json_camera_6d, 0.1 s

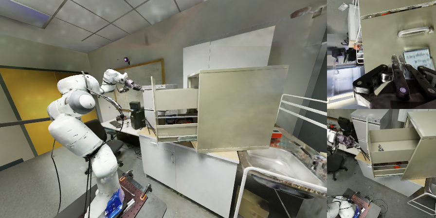R -192 -176 868, 89 44 10, 9 -39 92, 2. Camera 658, -6 -97 -24
{"arm": {"position": [-0.192, -0.176, 0.868], "rotation": [-0.444, 0.810, 0.383, 0.086, -0.387, 0.918], "gripper": 0.002}}

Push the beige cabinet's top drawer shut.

{"arm": {"position": [-0.145, -0.143, 0.854], "rotation": [-0.339, 0.903, 0.264, 0.008, -0.278, 0.961], "gripper": 0.000}}
